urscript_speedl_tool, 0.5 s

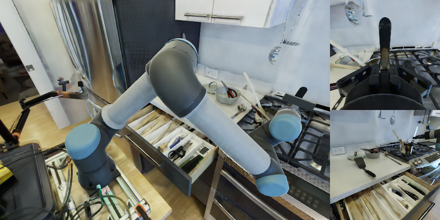R 522 417 566, 62 30 72, 73 10 -67, 25. Camera 641, -2 58 82, 100 3 0

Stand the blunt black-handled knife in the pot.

speedl(in_tool([0.002, 0.000, -0.001, 0.00, 0.00, 0.00]), a=5)
rq_move(61)
